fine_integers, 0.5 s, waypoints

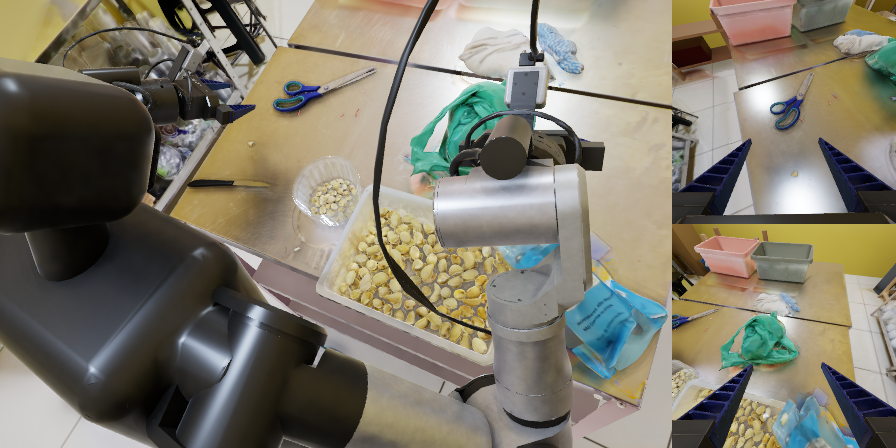R 430 -316 232, 76 21 -62, 28 -96 2, 99. L 439 303 115, 76 -25 -60, -32 -95 -1, 100. Camera 29 -436 814, 27 46 -85, 48 -83 -29
42966,-31650,23166,-27087,-3983,-13162,9894,43881,30256,11463,26602,-4446,13287,10016

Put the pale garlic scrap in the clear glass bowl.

35484,-28708,14834,-29479,-7744,-5462,5905,41674,30054,8193,27998,-10206,7391,6718
